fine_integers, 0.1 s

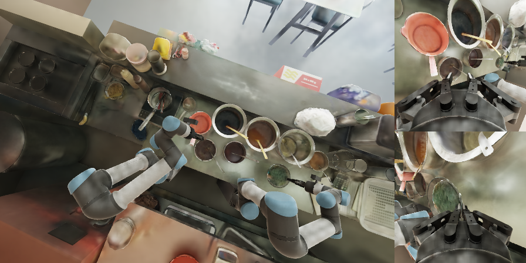R 286 -562 170, 0 53 -85, 0 -85 -53, 4. L 330 153 312, 0 -53 -85, 0 -85 53, 40. Camera 252 135 1257, 12 4 -99, 35 -94 0
28557,-56161,16981,-25811,40,26,366,32956,15281,31208,25820,32,-1,3970

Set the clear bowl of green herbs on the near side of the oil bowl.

27959,-62173,8878,-25796,40,27,2,32965,15283,31225,25825,34,15,4009
